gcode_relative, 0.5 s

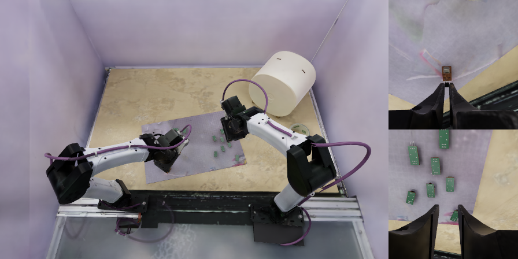R 290 -123 78, 33 13 -93, 34 -94 -1, 25. L 150 143 36, 19 -13 -97, -52 -85 1, 5. Camera -139 -23 915, 48 7 -87, 8 -100 -3

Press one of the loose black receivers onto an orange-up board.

T1 G91 G1 X0.0 Y-0.4 Z-0.2 A-0.1 B-0.1 C0.0 S25.7
T2 G91 G1 X-4.0 Y3.7 Z-11.3 A2.4 B2.1 C0.0 S0.0
